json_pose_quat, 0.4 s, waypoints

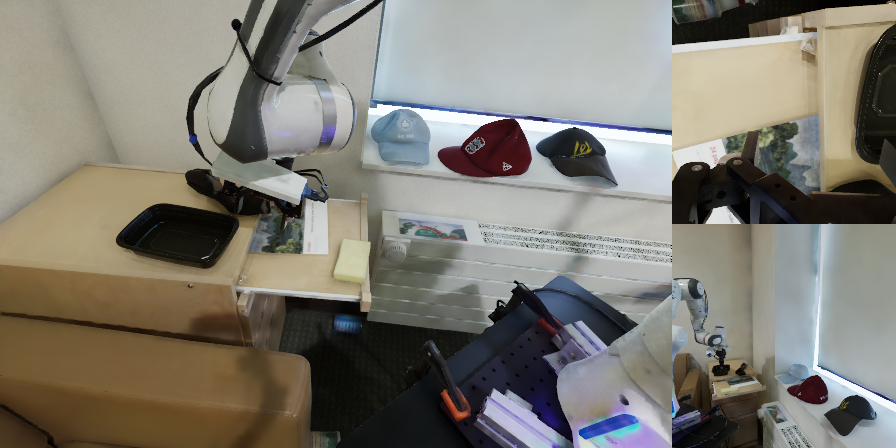R 565 235 95, 16 15 -98, 69 69 22, 86. Camera 81 410 506, 62 -46 -64, -55 -83 7
{"arm": {"position": [0.565, 0.235, 0.095], "rotation": [0.043, 0.378, 0.919, 0.102], "gripper": 0.086}}

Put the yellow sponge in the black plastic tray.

{"arm": {"position": [0.483, 0.083, 0.104], "rotation": [0.038, 0.366, 0.930, 0.016], "gripper": 0.085}}
